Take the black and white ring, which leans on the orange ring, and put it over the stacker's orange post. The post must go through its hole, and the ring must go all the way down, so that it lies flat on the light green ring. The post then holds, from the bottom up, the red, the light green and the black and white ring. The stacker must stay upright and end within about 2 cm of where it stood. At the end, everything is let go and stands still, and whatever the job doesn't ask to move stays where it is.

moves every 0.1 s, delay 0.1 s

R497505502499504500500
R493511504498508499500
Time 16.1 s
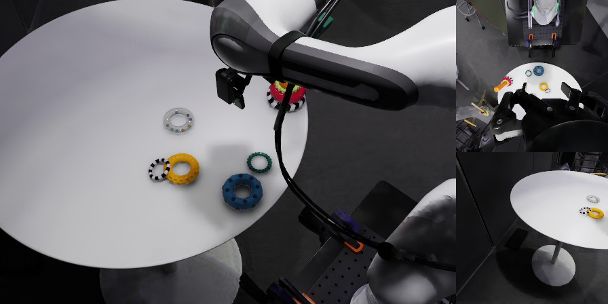C554 R514683413515599507433516427088e595621332

R488520508497516499500
R482526511496521499500
R477530514495525499500
R475532516494527499500
R474533517494528499500
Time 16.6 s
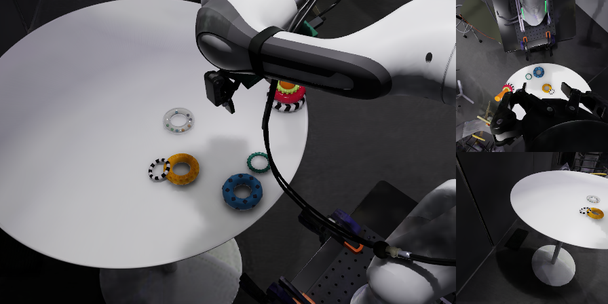C554 R510693415518598499418514444088e589619338

R474533517494529500500
R474533517494529500500
R474533517494529500500
R474533516495529501500
R474533516495529501500
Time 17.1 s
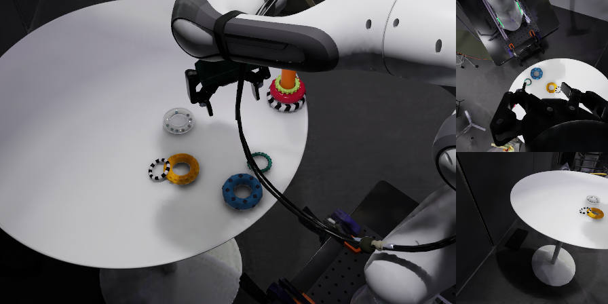C554 R503706420516598485404512474088e578618349

R475533516495529502500
R476533516494530502500
R476533516494530503500
R477533516494530503500
R477534516495529503500
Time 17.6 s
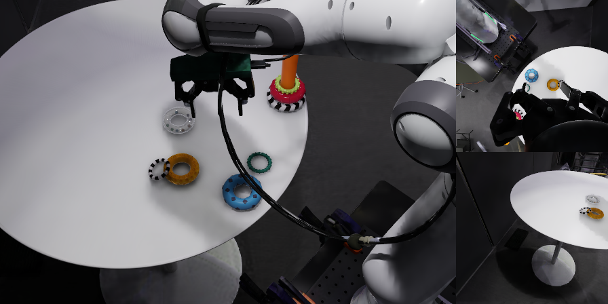C554 R496718425508596475401510505088e570619358

R478534516495529503500
R478534516495529504500
R479534516495530504500
R480535515495530504500
R482536514495530504500
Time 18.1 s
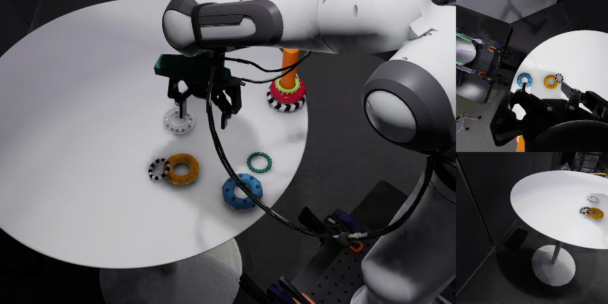C554 R487732431493595468409507542088e564622367

R483537513496530505500
R484537512496530505500
R485537511497530505500
R485537511497530505500
R486537511497530505500
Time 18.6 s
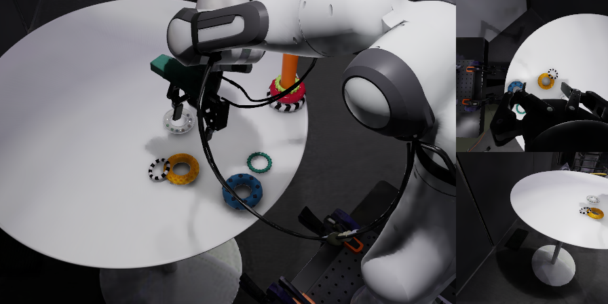C554 R480746436475592470429504571088e560625374

R486537510497529505500
R485537509498529505500
R484537508499529505500
R483536506499529505500
R484534504499527504500
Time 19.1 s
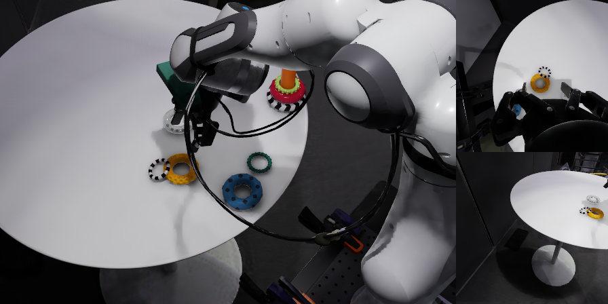C554 R474760441459589480458501591088e555628379

R488526503499521503500
R491522502499518502500
R492518502500516502500
R493515501500515502500
R494513500500512502500
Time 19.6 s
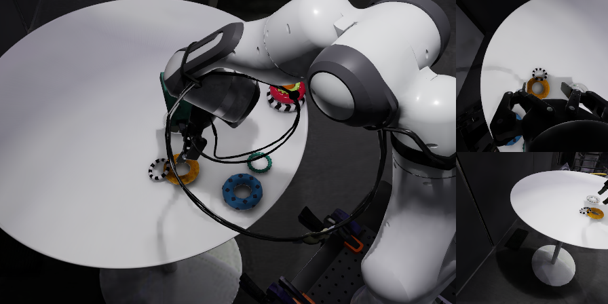C554 R469769442452587489480501598088e551632383

R496511500500509501500
R496509500501508501500
R496509501501507501500
R495509500501507502500
R494509500501507502500
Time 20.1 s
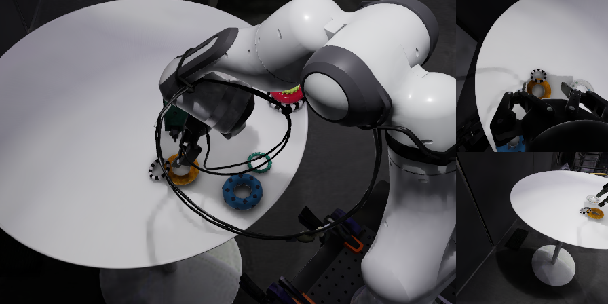C554 R468772442450586494489501599088e549634384

R495507501501505501500
R496504502501503501500
R497501503
R498500503
R498500502
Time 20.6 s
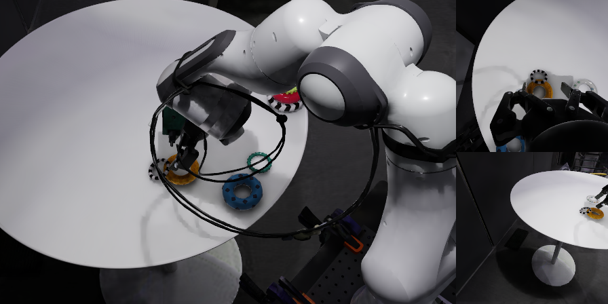C554 R467774442449586496493501600088e547635385

R499500502
hold
hold
hold
hold
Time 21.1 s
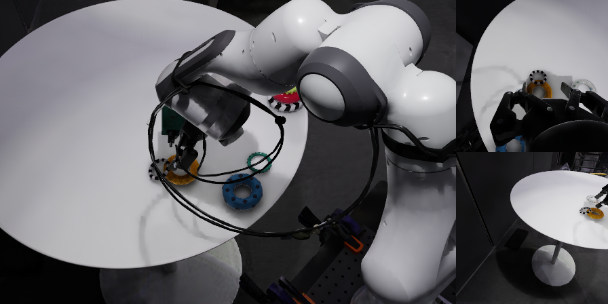C554 R466774442448586497494500600088e547635385

hold
hold
hold
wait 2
R494508496
R489516493
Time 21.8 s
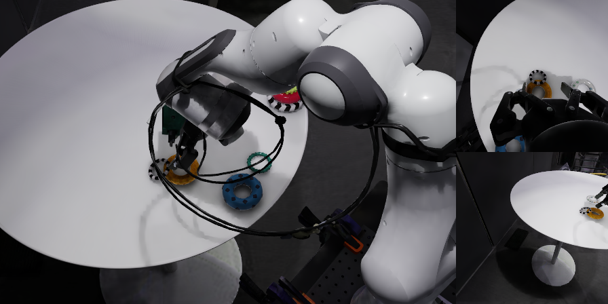C554 R466774442448585497494500600088e547636386

R485523493500500500494
R484526495500500499494
R486524498500500499495
R489517500
R490514501
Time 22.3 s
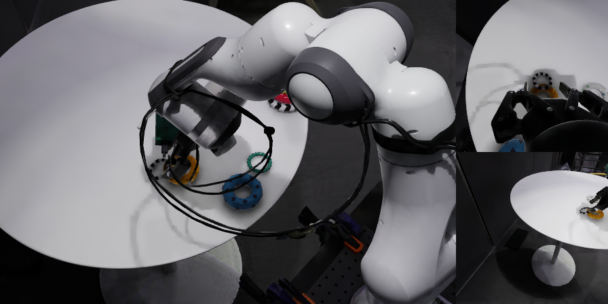C554 R462782440448585496494501600082e543640389

R491511501
R492510501
R493510500
R493510500
R493510500
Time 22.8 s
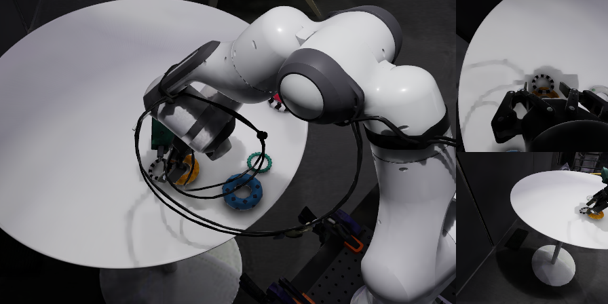C554 R460785440448585496494501600082e541643391

R494509500
R495506500501500499492
R497504500501500499492
R498502500501500499493
hold
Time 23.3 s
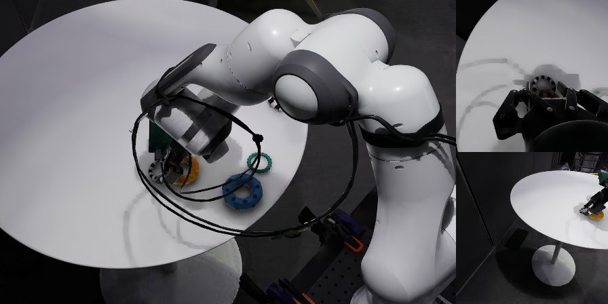C554 R458787440448585496494501600074e540645392

hold
hold
hold
hold
hold
hold
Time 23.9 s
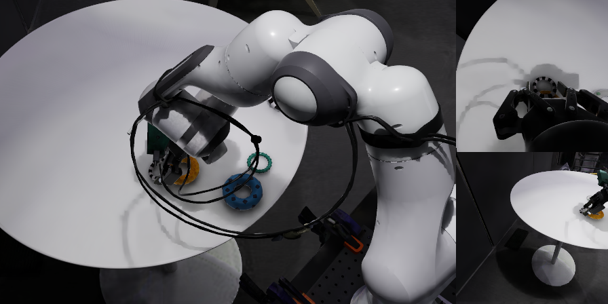C554 R458787440449586497494500600074e539645392

R501500501500500500460
R500500501500500500460
R500500500500500501460
R499500499500500501469
R500500499500500500470
